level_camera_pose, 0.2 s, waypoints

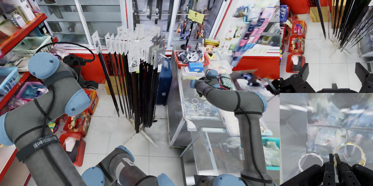R 596 1094 842, 0 100 0, 100 0 4, 5. L -274 510 450, -1 87 50, 100 4 -5, 87. Camera 1142, -1 78 63, 100 1 0
R649774460500600500600500504005 L432627362499587550600504495087

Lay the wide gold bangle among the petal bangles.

R649773460500600500600500503000 L432627362499587550600504495088
